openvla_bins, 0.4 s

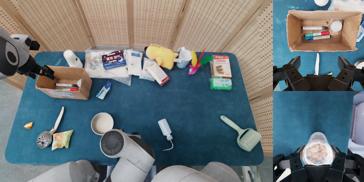R -70 265 725, 0 36 93, 0 93 -36, 52. L -423 -62 665, 0 36 93, 100 7 -3, 79. Camera 861, 0 -36 -93

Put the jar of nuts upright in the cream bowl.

127 127 125 129 128 128 34 128 128 128 128 128 128 235
